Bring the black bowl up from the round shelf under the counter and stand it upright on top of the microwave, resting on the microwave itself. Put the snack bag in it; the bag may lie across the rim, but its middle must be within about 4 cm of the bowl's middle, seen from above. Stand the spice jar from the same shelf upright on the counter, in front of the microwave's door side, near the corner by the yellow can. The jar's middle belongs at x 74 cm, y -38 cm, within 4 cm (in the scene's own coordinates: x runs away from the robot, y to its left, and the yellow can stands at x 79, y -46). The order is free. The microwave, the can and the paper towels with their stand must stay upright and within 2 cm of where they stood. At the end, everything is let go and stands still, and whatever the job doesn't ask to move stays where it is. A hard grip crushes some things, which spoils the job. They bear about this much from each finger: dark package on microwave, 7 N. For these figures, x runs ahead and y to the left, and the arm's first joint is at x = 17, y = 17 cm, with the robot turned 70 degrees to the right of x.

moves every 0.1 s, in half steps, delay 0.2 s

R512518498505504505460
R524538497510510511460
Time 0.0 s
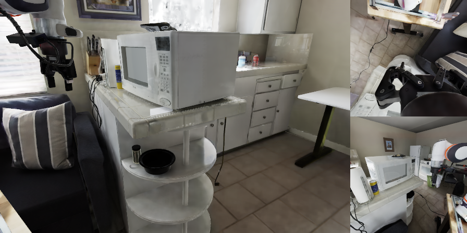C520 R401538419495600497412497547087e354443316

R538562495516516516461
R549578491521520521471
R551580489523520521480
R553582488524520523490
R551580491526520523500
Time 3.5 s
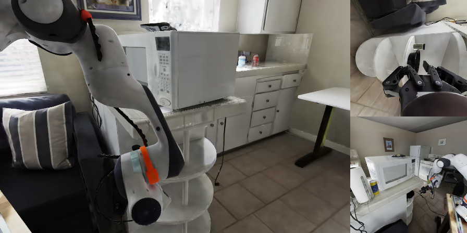C520 R468623419483538591498407538044e433488373

R530504514514510496500
R526502510514508496500
R526500510512508496500
R526498510512510496500
R526498510512510496500
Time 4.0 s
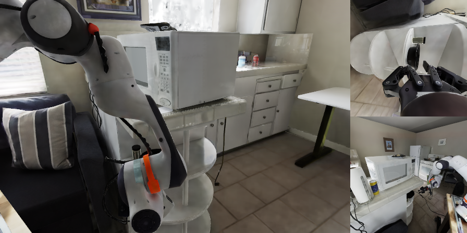C520 R474625421490532594500405532044e436493372

R524498511512510496500
R522498509512508496500
R517498506510506497500
R512496502510504497500
R510496501508504497500
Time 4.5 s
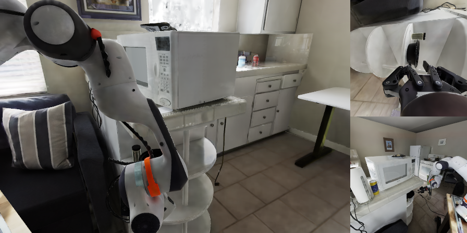C520 R477626423495530595500404530044e437495372

R508494501508502497500
R506494501508502497500
R506492501508502497500
R506496501506502499500
R504498499
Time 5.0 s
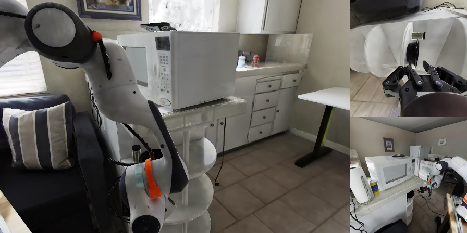C520 R478626423495528596499404528044e438496371

hold
hold
hold
hold
hold
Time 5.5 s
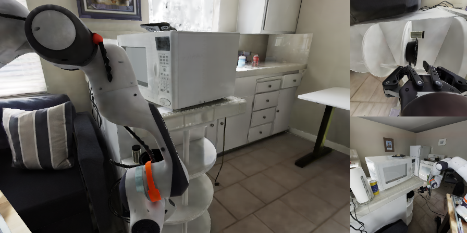C520 R479626424496525597499403525044e438497370

hold
R499504522
R499510547
R498516567
R497524577
R497532575492500501500
R498532569492500501500
R500530553492500501500
R502526538492500501500
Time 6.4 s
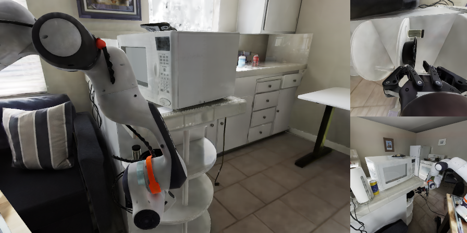C520 R478626436497522597499403522044e438499373

R505522520492500503460
R505518507490500503460
R504516501490500503460
R504514499490500503470
R502514500492500503479
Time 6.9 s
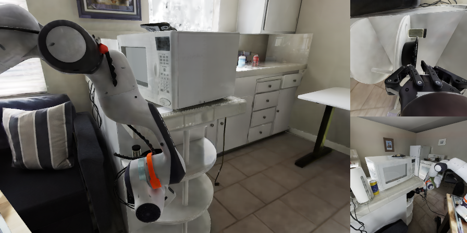C520 R478628442497523597498403522026e437501376

R500512500492500503489
R500510502495500505500
R498506502
R498504502
hold
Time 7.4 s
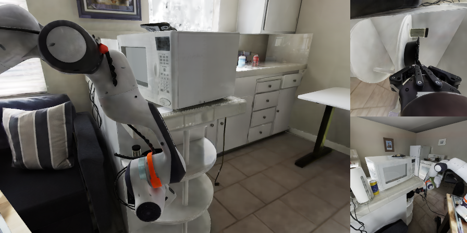C520 R479630442497525597499403525002e437501376

hold
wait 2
R505488489
R510476482
R516460473
R518444469
